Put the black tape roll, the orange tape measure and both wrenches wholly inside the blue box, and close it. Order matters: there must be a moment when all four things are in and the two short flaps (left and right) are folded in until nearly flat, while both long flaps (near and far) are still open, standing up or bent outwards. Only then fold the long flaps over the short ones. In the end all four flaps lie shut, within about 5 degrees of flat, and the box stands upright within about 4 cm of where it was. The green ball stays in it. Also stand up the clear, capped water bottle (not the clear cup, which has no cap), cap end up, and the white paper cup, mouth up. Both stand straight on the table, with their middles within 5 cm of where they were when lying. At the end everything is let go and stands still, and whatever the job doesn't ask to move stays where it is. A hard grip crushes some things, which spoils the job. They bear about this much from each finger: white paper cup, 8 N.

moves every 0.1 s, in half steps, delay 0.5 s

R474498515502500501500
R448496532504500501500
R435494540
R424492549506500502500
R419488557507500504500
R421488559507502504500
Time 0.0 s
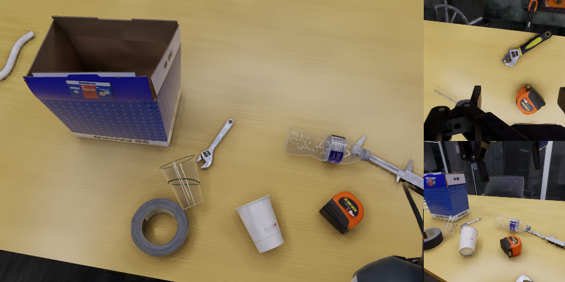C569 R576668261518598492402519506088e526606152

R418486560507502504500
R416486562507502504500
R418488560507502504500
R416488562506502506500
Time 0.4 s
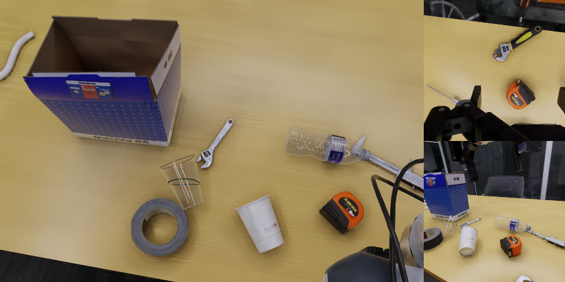C569 R567668265518598493402519505088e527606152

R416488562506502506500
R416486560506502506500
R416486562507502504500
R413486563507502504500
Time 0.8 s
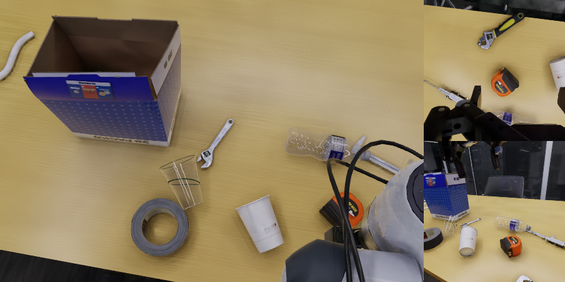C569 R555667272517599497402517505088e527604155

R414488561505502506500
R414488561505502506500
R411488562505502506500
R414488561506502506500
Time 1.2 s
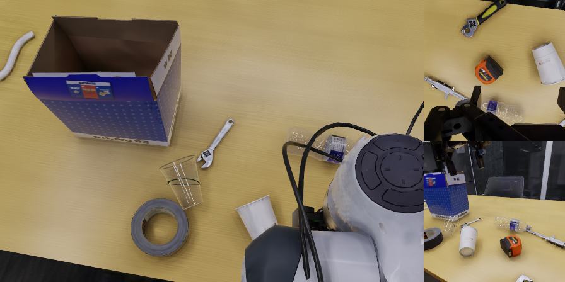C569 R543666280515599500401515505088e528602159

R411488562506500506500
R411488562506500506500
R412488560505502506500
R410488560505502506500
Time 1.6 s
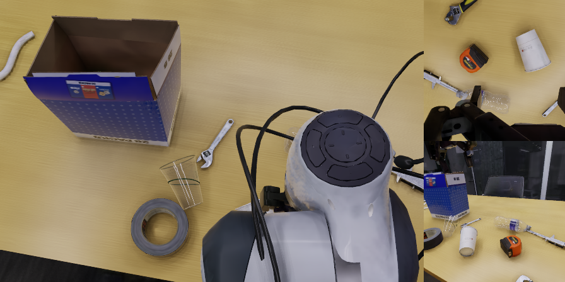C569 R531664287514599503401514505088e528600164

R409488562504502508500
R410488560506502508500
R409488562506502508500
R407488561504502508500
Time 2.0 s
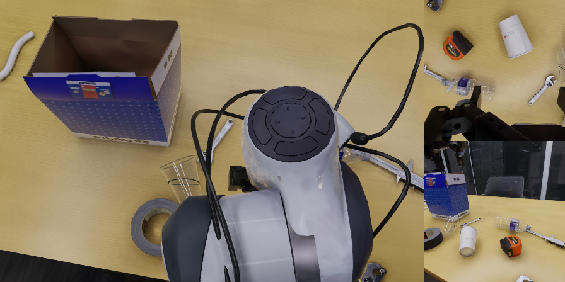C569 R521663294513599506401513505088e528598170

R410488560504500508500
R409488562505500506500
R411488564505502506500
R415490564505502504500
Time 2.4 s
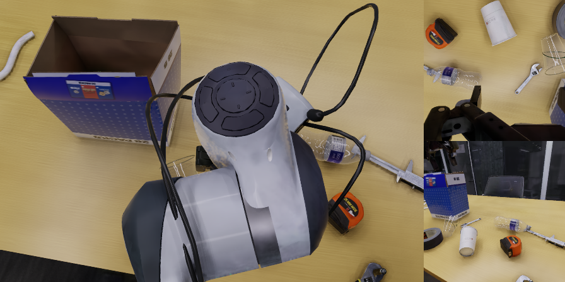C569 R507662302511599509401511505088e528597178

R418488567506502502500
R418488569506500502500
R418488567506500502500
R416488568508500502500
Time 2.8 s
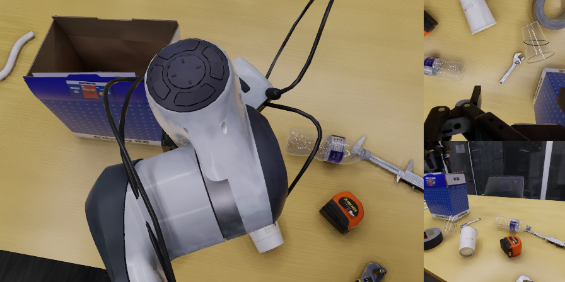C569 R496661309509599512400508505088e528596185

R416488568508502502500
R416488566508502502500
R416488568506502502500
R414488567506500502500
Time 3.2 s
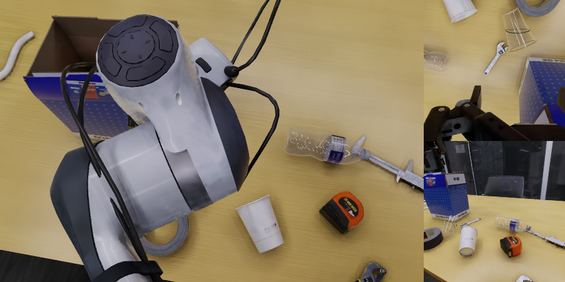C569 R482660317506599514400505505088e527596196

R416490566506502502500
R417490564503502503500
R418490562503502503500
R425490558
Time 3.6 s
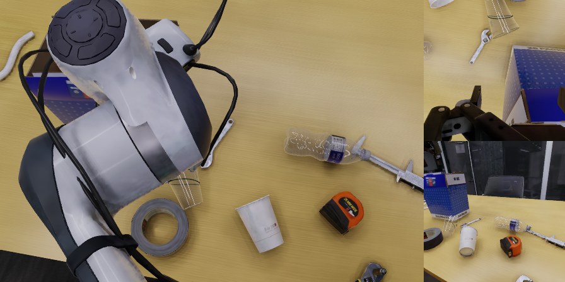C569 R470659324505598518400504505088e527598207

R444492545
R452492539500502500500
R460492536
R465490531502502501500
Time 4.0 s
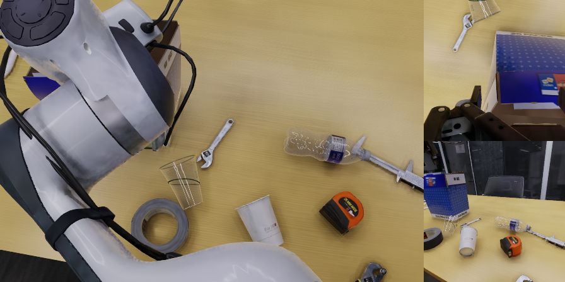C569 R458657332503597522400502504088e525601218

R469492526
R476494522
R481494519
R482494517
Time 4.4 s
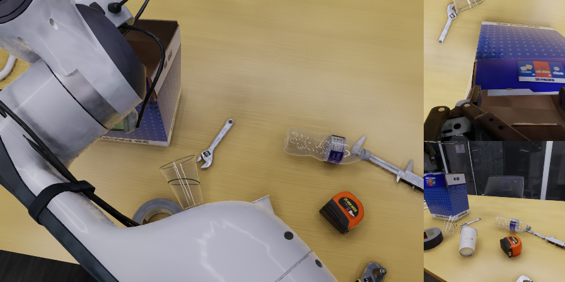C569 R449657338501597523400501503088e522605227

R484496518
R484496516501504496500
R487498515
R494498513
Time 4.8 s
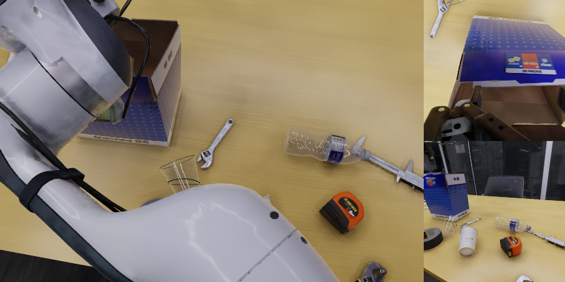C569 R444656342500597524400499503088e520609232

R500498508
R504498508
R506498506
R507498504
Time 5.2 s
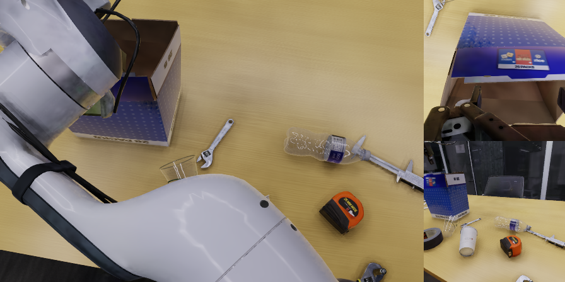C569 R441656343500597525400499503088e518611235

R507498504
R505498504
R503500503
hold
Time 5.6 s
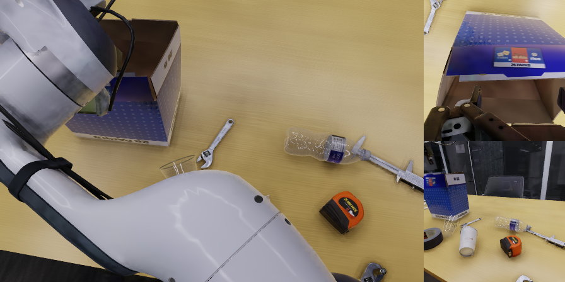C569 R440656344500597525400499503088e517612236

hold
hold
hold
hold
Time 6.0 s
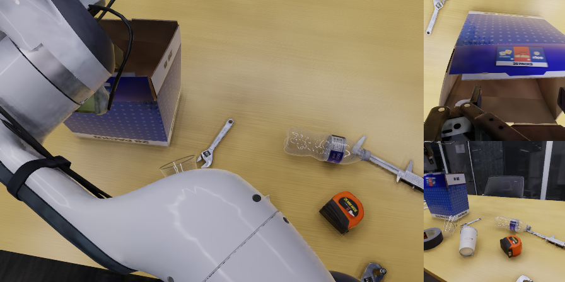C569 R440655344501597525400500504088e516613237

hold
R490514524501500503500
R483528549501500504500
R479534560
R475556561
R476572557496498505500
R478560543
R482556524495498503500
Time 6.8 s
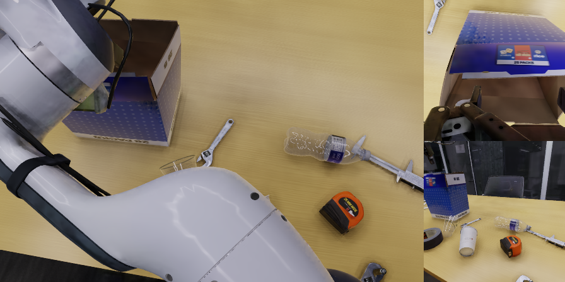C569 R440656345502597525400501505088e516613237

R486552504496498501500
R487530473496498501500
R491510449495498503500
R494500427493498502500
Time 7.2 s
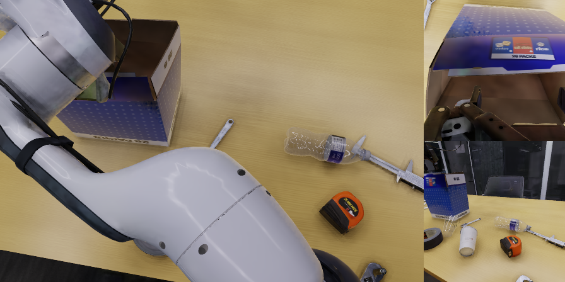C569 R439665353502597523400501506088e512620244

R497498409491500503500
R502506400488500505500
R507518397486500504500
R511536405486502504500
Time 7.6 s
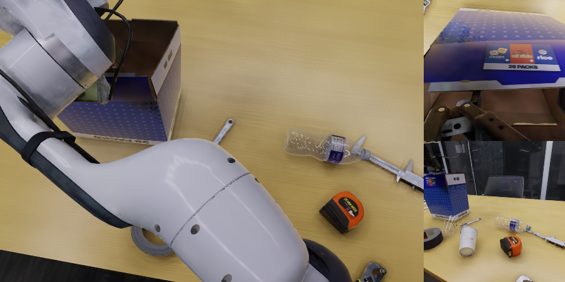C569 R437672353503598520400502506088e511623246

R512552414488502505500
R511566424488502505500
R513574433490502505500
R512578447492502506500
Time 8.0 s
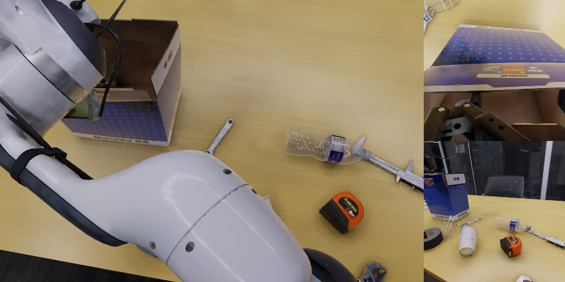C569 R435672345503599517400502505088e512619243

R511580457494502506500
R511578472496502507500
R510574482498502508500
R511546485498502508500
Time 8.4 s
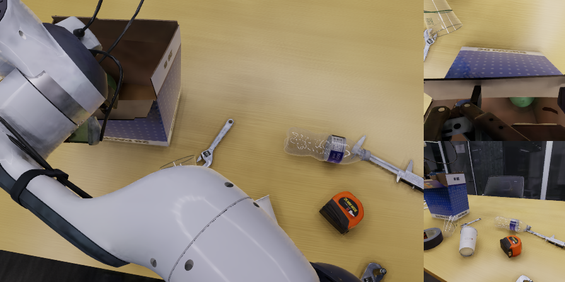C569 R435678335503599510400503505088e515615239

R511520487500502506500
R517466474500502506500
R520422462500502506500
R521426460500502506500
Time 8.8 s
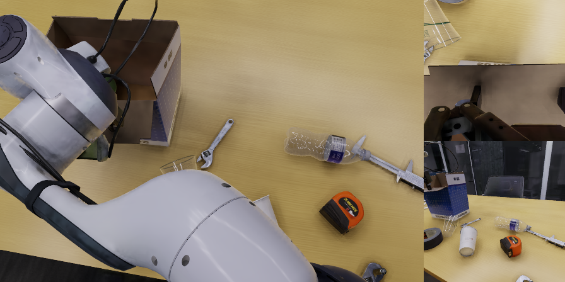C569 R436691331504600507400503505088e516614238

R518444462
R515474467
R511498470495496503500
R510510474494496505500
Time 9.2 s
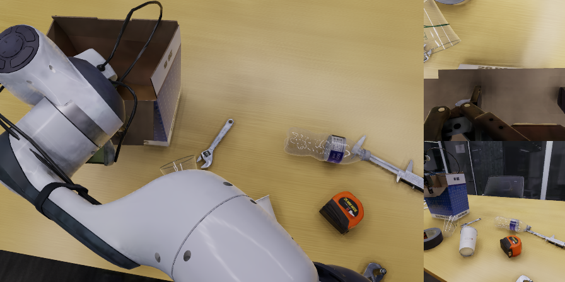C569 R437694330503600507400503506088e517613238

R510510476494496505500
R508504482
R504498489
R500496494
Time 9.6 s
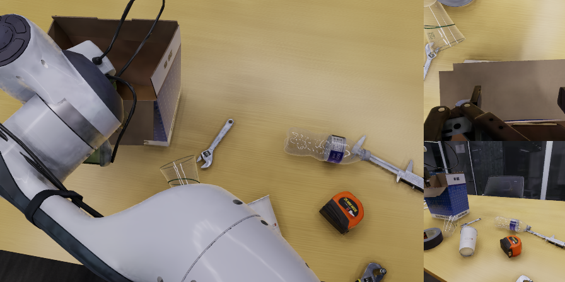C569 R438684329502600509400502507088e518610233

R497496497
hold
R497500503
R498502506
